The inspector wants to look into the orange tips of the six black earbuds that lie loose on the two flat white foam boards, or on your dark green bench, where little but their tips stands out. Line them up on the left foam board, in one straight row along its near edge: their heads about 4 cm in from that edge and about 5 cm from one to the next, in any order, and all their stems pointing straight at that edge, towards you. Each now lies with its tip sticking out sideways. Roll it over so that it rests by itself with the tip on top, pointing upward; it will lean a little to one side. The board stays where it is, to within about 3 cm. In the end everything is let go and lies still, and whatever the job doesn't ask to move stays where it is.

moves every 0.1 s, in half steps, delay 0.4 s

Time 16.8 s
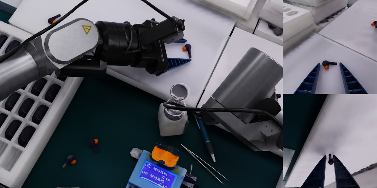C571 R570704309540591513487491599016e569611249 L528704347585550519519505402045e427640291

L498502501501500502492
R499498498e499484507 L498500501501500502492
R501494497e498480510 L496498502501500502492
R502494499
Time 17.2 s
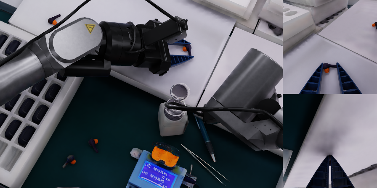C571 R571705310541590514487490599004e568610250 L530704348585550519519504402030e429640291

R503496501
hold
hold
R500488500 L501488502
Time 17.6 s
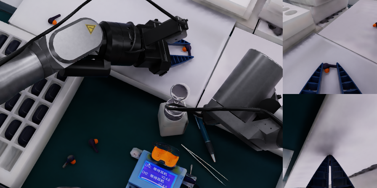C571 R571704309541590514487491599003e569608251 L529704347584550519519505402030e429640292

R500476500 L500476500
R489450514498488501497 L484462503503502507490
R477432526497474504497 L466454503504504518490
R461438548498456505497 L441462506507506532490
R451454559498444505497 L423476506507508543490
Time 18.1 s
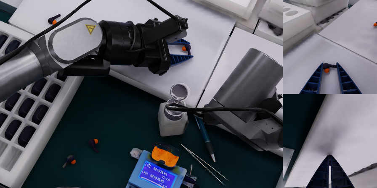C571 R571702309541590514487491599003e569606251 L529702348584550519520504402030e426637294

R436468571498432505497e492474511 L401486507507512552490
R433476577500424504497 L393488509505512557490
R431488578504420500497 L391490513504512558490e494446520
R430496576508422498497 L392490512503514556490e508460516
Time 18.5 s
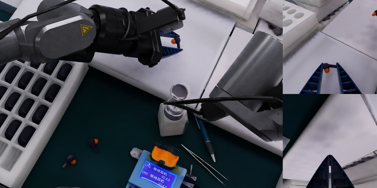C571 R563692317532592522458493590003e570600251 L517696348572567518516509402030e418625301

R427506575511424495497 L392494512498512556490
R430514576513424494497 L391496513496514557490
R437530563512434492497 L404504513495512549490
R449538556514446493497 L421512507495510540490
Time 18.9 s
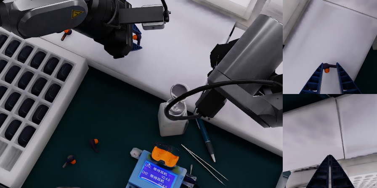C571 R548689333513592538414491551003e567599254 L494695350539591514501515401030e416612307

R463554538511462495497e460560504 L445526502496508529490
R478564524507476497497 L461534503497506521490
R488554508502490499497 L482532500497502512490
R497534499 L496524500
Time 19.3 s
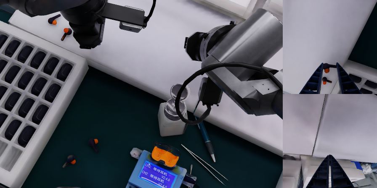C571 R534693348496587550400495500003e560605256 L473696352505599509487510401030e421608309

R499518498 L502516499
R499514498 L499512498
R499508498500500500514 L499508498500500500516
R499504498500500500513 L499504498500500500516
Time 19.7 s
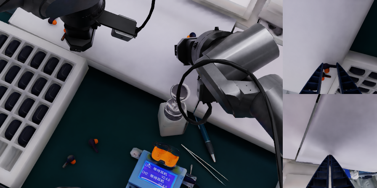C571 R532702352492585552401497490003e554613257 L468702352496600508484507401030e425609309

R499502498500500500509 L499502498500500500511
hold
hold
hold
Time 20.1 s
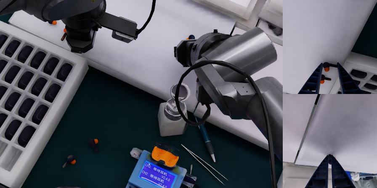C571 R532704352492585552401497490014e552615257 L468703352496600508484507401043e426610309

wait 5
R500488500 L500488500
R500476500 L500476500
R506458499 L522460500501498488500
R510448497 L547450502503494479500
R518454491502498499509 L579462502505490464500
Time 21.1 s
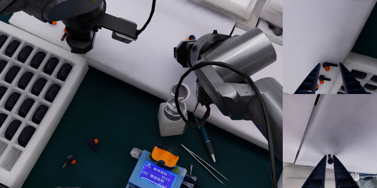C571 R531704351492585552401497490015e554613257 L467703352495600508484507401044e425609309

R523464487502498499509 L604478499504488454500
R532474478500500500512 L619494494502486444500
R533478477500500500508 L631500495501486437500
R535482476500500500511 L634506493497486435500
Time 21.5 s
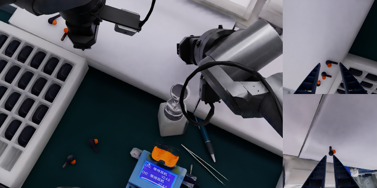C571 R533695350492585552401496490019e560609255 L476695353510599511490512401044e421608309

R533482477500500500508 L637510490495486434500
R530486479499500498509 L616514493495488443500
R526490481499500498506 L601516493492490451500
R518494487502500499505e519502484 L572516498492492464500
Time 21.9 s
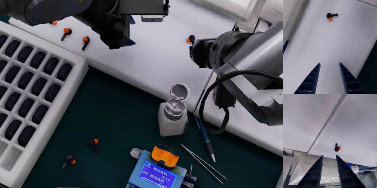C571 R540691345491585552401496490033e568605252 L504694353550585516506515401044e419615306

R514500493e514506487 L549518496493494477500
R504504494 L524508499497496488500
L510502497497498495500e508514489
L504498503e504508494
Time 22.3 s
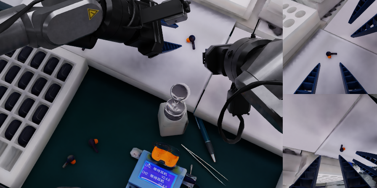C571 R545689341492585552401497489043e573603248 L525697352576563517515508401044e424628301

hold
hold
hold
hold
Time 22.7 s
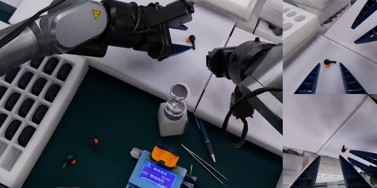C571 R546690340492585552401497490044e575603247 L528698352579559517517506402044e428633298

L507510501
L511520504
L518524505
L520526506
L518518505
L512510503
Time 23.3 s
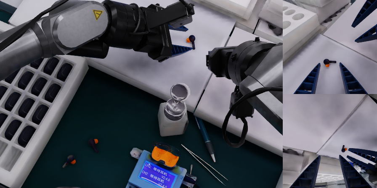C571 R546690340492585552401497490044e575603247 L528701352579559517517506402044e431634297

L505504502500502500477
L500502500500502500477
L496502502500500500486
L498502501500498500492
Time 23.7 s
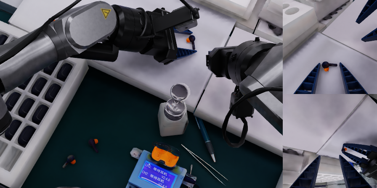C571 R546690340492585552401497490044e575603247 L532704353579559517517506402044e437635296

L498500501498498501492
L498496501500500500492
L496496502
hold
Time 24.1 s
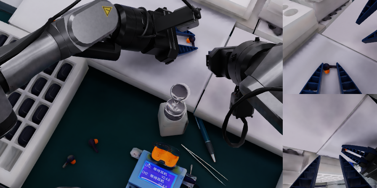C571 R546690340492585552401497490044e575603247 L532704353579558517517505402030e438635296

hold
hold
hold
hold
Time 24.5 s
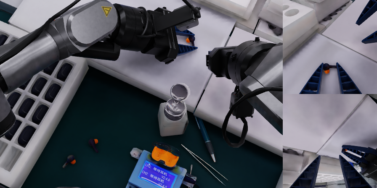C571 R546690340492585552401497490044e575603247 L532704353579558517517505402030e438635296

hold
L500488500
L500478500
L487464500505502511490
L471458496509502522490
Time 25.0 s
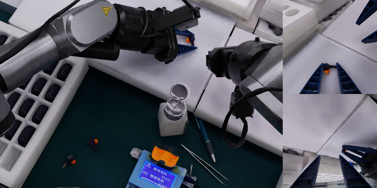C571 R546690340492585552401497490044e575603247 L532704353579558517517505402030e437634297

L451462495517508541490
L434476492521512552490
L419482493521516563490
L409488491520518570490
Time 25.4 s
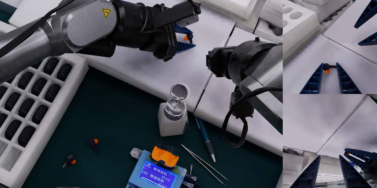C571 R546690340492585552401497490044e575603247 L528698353574564518518508402029e431629300

L408488493517520572490e531454518
L407490491512520572490e548468512
L413494489506522573490
L413498489502522572490
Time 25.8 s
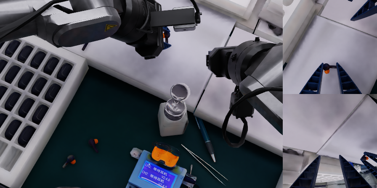C571 R546690340492585552401497490044e575603247 L511695351541588523500525403029e428616307

L422504491497516563490
L433512490496514555490
L452524492495510540490e561496488
L468534493495506527490e553500486
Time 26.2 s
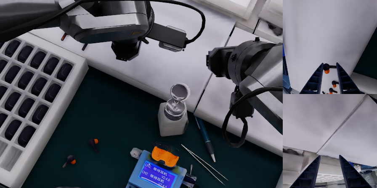C571 R546690340492585552401497490044e575603247 L490695349493597525472522407029e438610309

L486526502500504513490
L499522498
L504516498
L500512500
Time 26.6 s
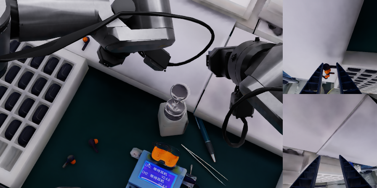C571 R546690340492585552401497490044e575603247 L478700347466591523460508409029e449610307

L502506499500500500516e509488500
L502504499500500500516e507486501
L504496503500502500512
hold
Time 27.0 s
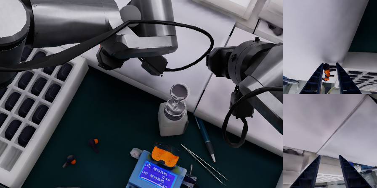C571 R546690340492585552401497490044e575603247 L478703347465591524459508409029e453611306

hold
hold
hold
hold
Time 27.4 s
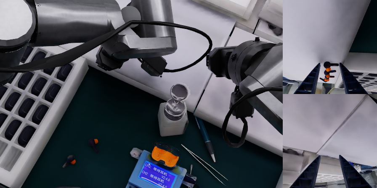C571 R546690340492585552401497490044e575603247 L478704347464590523459507409045e454609306

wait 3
L500488500
L500476500
L485460510501504502500
L474452519499508503500
L452462534499516507500e468452517
L440476542497522508500e465456515
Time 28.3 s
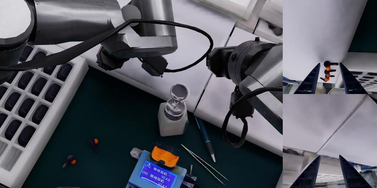C571 R546690340492585552401497490044e575603247 L478701347465591523458507409045e452607307

L420488556497528512500
L413496560497530512500
L421504552497526512500
L428510544497522512500
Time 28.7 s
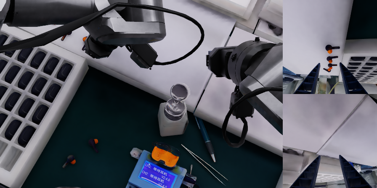C571 R546690340492585552401497490044e575603247 L470694353464590526448504415045e446601310

L449514533499516507500
L462514523501510506500
L481508511
L491504504
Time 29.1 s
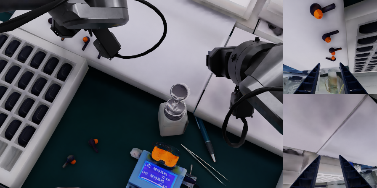C571 R546690340492585552401497490044e575603247 L455694364463587531431496428045e438598311

hold
hold
hold
hold
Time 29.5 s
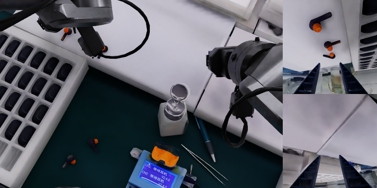C571 R546690340492585552401497490044e575603247 L450696367462586533428495431045e435599311

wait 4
L496512502
L495524504500498500500
L494534505
L492538506
L493530503e501534493
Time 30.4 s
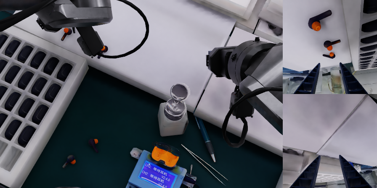C571 R546690340492585552401497490044e575603247 L449697367462586533428495431045e436600311

L495518503e497526495
L499510498499498498476
L501504497499498498476
L501502497498498501486
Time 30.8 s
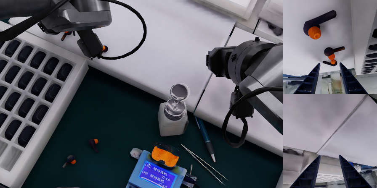C571 R546690340492585552401497490044e575603247 L448703369461586533428495430045e437604311

L501502497498500501492
L502500495499500498492
L502498495499500498492
hold
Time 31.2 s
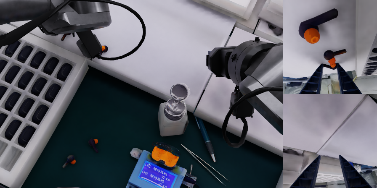C571 R546690340492585552401497490044e575603247 L447704369461586533429495430030e436607310

hold
hold
hold
hold
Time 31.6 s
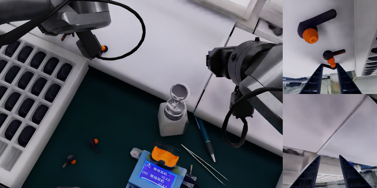C571 R546690340492585552401497490044e575603247 L447704369462586533429495430030e436606310

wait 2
L500488500
L500476500
L499462503495510504490
L499456503492520511490
L498464501484534517490
L496476497476546523490
L494486496471556527490
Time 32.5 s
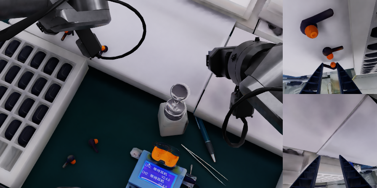C571 R546690340492585552401497490044e575603247 L448700368461587532427492432030e435604311

L495490498467562529490
L494492496466562530490
L496494495466564530490
L497496495465564528490
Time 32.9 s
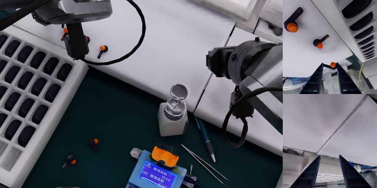C571 R546690340492585552401497490044e575603247 L447694368458586531412470464030e435600311

L497496495463562529490
L497496495463562529490e506508499
L496498495460562528490e504510498
L494502496459560526490
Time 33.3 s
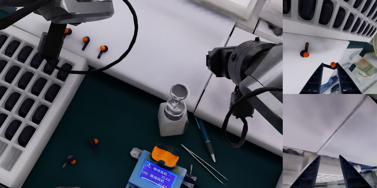C571 R546690340492585552401497490044e575603247 L446693367454584529417448519030e436599311

L496502495459558526490
L495504494459560526490
L496504495459560526490
L496508495463552524490
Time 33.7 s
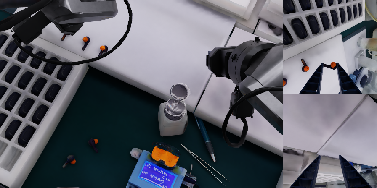C571 R546690340492585552401497490044e575603247 L446693366450582527450447568030e438599311

L499514498467544520490
L497526499477532513490
L494536496485520510490
L495534498492510506490
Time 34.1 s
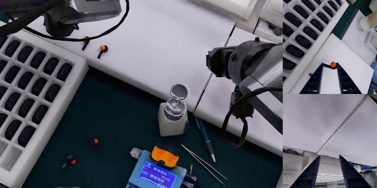C571 R546690340492585552401497490044e575603247 L445694364446580525495468594030e440601311

L497528499
L497518499e499524494
L497512499e496520495
L499508498500498500516
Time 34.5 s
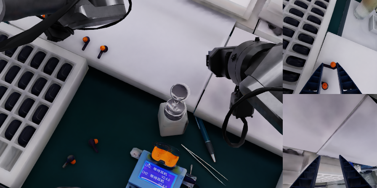C571 R546690340492585552401497490044e575603247 L445699364444579524514480597030e444605309

L498502501500500500516
L499500503500500500512
hold
hold
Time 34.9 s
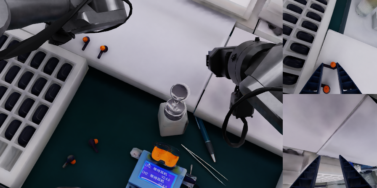C571 R546690340492585552401497490044e575603247 L445702364444579523513481597033e444608309

hold
hold
hold
hold
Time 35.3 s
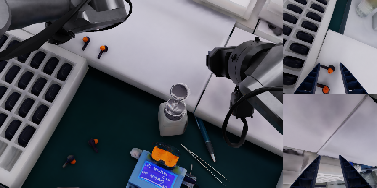C571 R546690340492585552401497490044e575603247 L445702364444579523513481597045e444609309

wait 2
L500488500
L500476500
L504462500498508501500
L507456497494516501500
L513472494490528503500
L514490493488536503500
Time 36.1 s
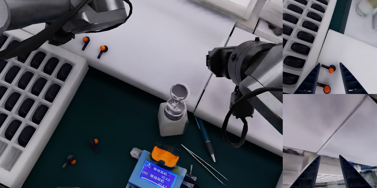C571 R546690340492585552401497490044e575603247 L445700364444579523513481597045e443607309

L514502491490530503500
L507504497494520501500
L504502498496510502500
hold
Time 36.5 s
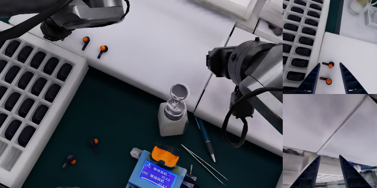C571 R546690340492585552401497490044e575603247 L448696362447580528532488594045e439602311

hold
hold
hold
L494510505
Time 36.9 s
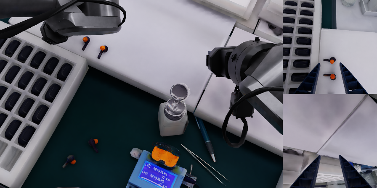C571 R546690340492585552401497490044e575603247 L449696361449581530540491591045e438601311

L490524507
L487534504
L487538504
L488528503
L492520502
L496510502500500500476
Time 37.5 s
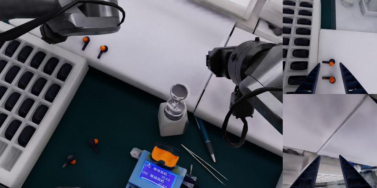C571 R546690340492585552401497490044e575603247 L447700363449581530540491591045e438603311

L499506498500500500476
L499502498500500500486
L499502498500500500492
L499498498500500500492
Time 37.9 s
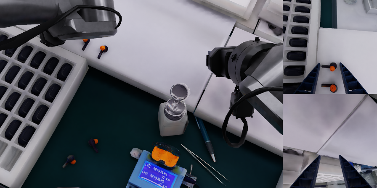C571 R546690340492585552401497490044e575603247 L446704363449581530540491591035e439606310

L499496498500500500492
L499496498e491504500
hold
hold
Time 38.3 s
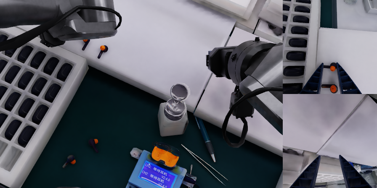C571 R546690340492585552401497490044e575603247 L446704363449580530540491591029e439606310

hold
hold
hold
hold
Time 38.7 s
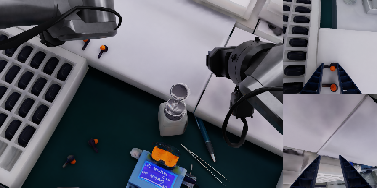C571 R546690340492585552401497490044e575603247 L446703363449580531540491591029e438606310

L500490500
L500478500
L500466504496498495490
L500462504489494492490
L499488507489492492490
L501516506492494493490
L502530499494496496490
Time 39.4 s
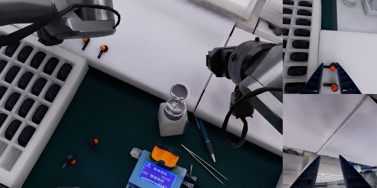C571 R546690340492585552401497490044e575603247 L445700363449581529540493591029e437605310

L502528499
L504520498
L503512496
L504506498500500500517
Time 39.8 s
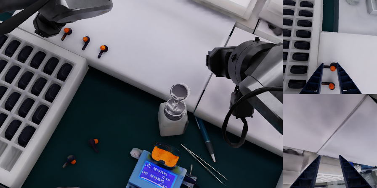C571 R546690340492585552401497490044e575603247 L444700364452585522536497593029e436604311

L504504500502500499517
L502502499502500499511
hold
hold
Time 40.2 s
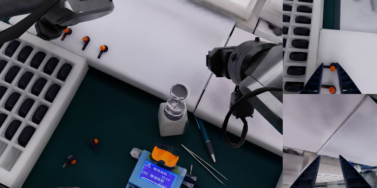C571 R546690340492585552401497490044e575603247 L444703364452585521536497593033e438606310

hold
hold
hold
hold
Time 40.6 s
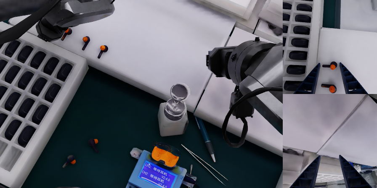C571 R546690340492585552401497490044e575603247 L445703364452585522536496593045e437606310

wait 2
L500488500
L500476500
L508454485495504498500
L518438469491506495500
L530450443486510489500
L538472422481516487500
L542490402477520484500e470456501
L547498395475522481500e473460500
